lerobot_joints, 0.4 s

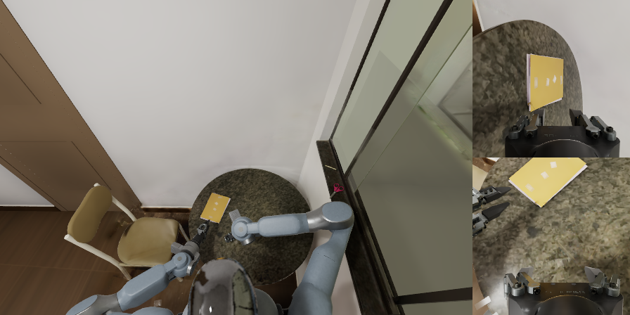R joints 38 54 -77 121 152 -18 67, 401 -33 135, 29 11 -95, 34 -94 -1, 80. L joints 36 -29 31 -123 -146 -35 -13, 496 113 103, 82 -34 -45, 42 -17 89, 39. Camera -45 -32 1224, 68 -3 -74, -7 -100 -2
{"right_j1.pos": 37.9, "right_j2.pos": 54.4, "right_j3.pos": -77.1, "right_j4.pos": 120.9, "right_j5.pos": 152.2, "right_j6.pos": -18.4, "right_j7.pos": 67.5, "right_grip.pos": 78, "left_j1.pos": 35.6, "left_j2.pos": -29.4, "left_j3.pos": 31.5, "left_j4.pos": -122.9, "left_j5.pos": -145.8, "left_j6.pos": -35.3, "left_j7.pos": -13.3, "left_grip.pos": 38}

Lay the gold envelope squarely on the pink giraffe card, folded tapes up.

{"done": true}
